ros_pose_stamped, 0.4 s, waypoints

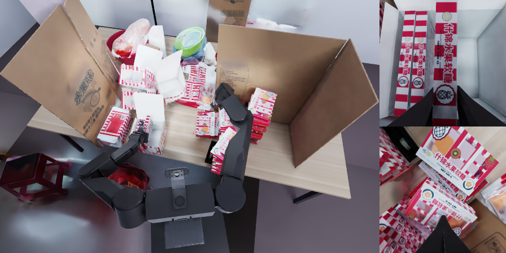R 597 -306 288, -6 11 -99, 88 47 0, 0. L 512 224 180, 54 -11 -84, -23 -97 -2, 25. Camera -158 -43 1390, 50 -3 -86, -11 -99 -2
right_pose: {position: {x: 0.5975, y: -0.3065, z: 0.2881}, orientation: {x: -0.512, y: -0.856, z: -0.034, w: 0.055}}
right_gripper: {position: 0.0000}
left_pose: {position: {x: 0.5117, y: 0.2235, z: 0.1799}, orientation: {x: 0.952, y: -0.113, z: 0.284, w: 0.025}}
left_gripper: {position: 0.0250}

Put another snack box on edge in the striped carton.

right_pose: {position: {x: 0.5967, y: -0.3095, z: 0.2864}, orientation: {x: -0.515, y: -0.855, z: -0.033, w: 0.054}}
right_gripper: {position: 0.0004}
left_pose: {position: {x: 0.5191, y: 0.2461, z: 0.1402}, orientation: {x: 0.952, y: -0.118, z: 0.282, w: -0.009}}
left_gripper: {position: 0.0144}
